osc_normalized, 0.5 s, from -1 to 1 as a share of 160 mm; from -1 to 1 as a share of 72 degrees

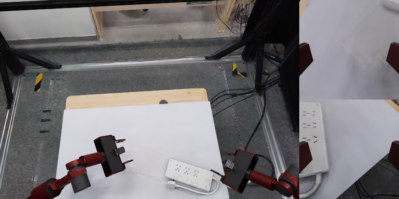R 300 -290 106, 52 53 -67, 80 -57 17, 92. L 378 122 110, 33 -58 -75, -94 -30 -18, 91. Camera 70 26 1203, 46 -2 -89, -7 -100 -1

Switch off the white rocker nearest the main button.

[-0.184, 0.378, -0.064, -0.021, 0.120, 0.233, -0.98, -0.227, -0.718, -0.076, 0.154, 0.093, -0.367, -0.99]
